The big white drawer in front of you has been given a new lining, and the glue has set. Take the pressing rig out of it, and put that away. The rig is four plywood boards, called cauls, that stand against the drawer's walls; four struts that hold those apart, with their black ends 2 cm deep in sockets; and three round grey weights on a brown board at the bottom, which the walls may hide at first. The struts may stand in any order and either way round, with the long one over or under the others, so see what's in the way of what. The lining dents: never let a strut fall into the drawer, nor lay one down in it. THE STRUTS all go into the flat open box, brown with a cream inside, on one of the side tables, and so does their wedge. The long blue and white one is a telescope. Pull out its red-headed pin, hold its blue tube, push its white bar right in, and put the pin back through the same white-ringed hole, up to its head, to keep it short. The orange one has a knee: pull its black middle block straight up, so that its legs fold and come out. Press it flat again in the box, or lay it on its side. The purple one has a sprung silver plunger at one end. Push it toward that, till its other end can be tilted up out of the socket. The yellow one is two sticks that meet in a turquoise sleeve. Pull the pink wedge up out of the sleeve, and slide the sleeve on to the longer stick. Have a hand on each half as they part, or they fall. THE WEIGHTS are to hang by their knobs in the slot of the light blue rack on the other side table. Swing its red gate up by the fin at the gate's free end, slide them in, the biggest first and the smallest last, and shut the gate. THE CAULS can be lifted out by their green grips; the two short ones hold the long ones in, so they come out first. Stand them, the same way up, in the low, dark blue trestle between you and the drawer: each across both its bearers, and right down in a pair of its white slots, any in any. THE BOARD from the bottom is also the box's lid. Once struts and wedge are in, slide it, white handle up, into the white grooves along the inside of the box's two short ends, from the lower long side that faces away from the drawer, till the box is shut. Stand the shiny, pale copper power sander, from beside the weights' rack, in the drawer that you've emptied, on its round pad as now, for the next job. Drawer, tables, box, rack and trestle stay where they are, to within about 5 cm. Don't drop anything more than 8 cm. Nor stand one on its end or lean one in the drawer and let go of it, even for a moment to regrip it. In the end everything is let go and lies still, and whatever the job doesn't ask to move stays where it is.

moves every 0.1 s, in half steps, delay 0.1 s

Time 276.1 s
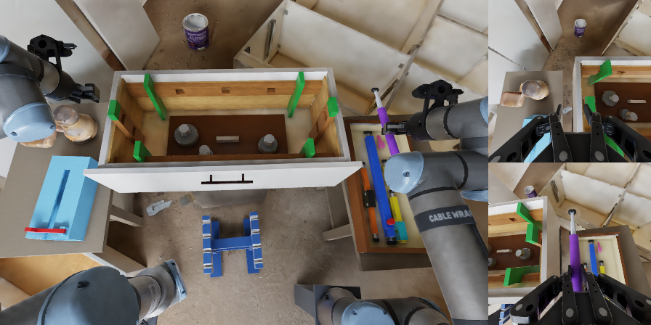C568 R611663340492592539600509501022 L389659361499594534600500504052

R506502496
hold
hold
hold
hold
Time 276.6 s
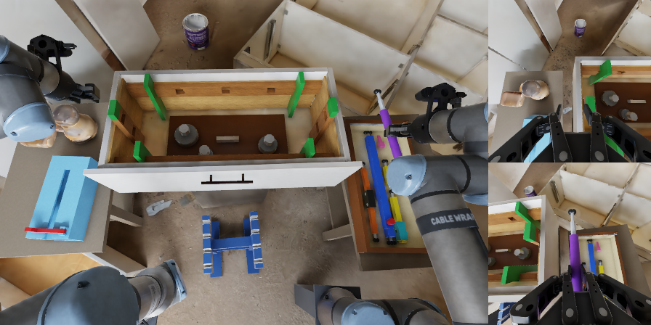C568 R612664339492591540600509501022 L389659361499594534600500504052

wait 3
R504506506
R521530513501502498490
R547564524503502497490
R578604530506502496490
R611646529508502497490
R638678522510502496490
R658700505511502494490
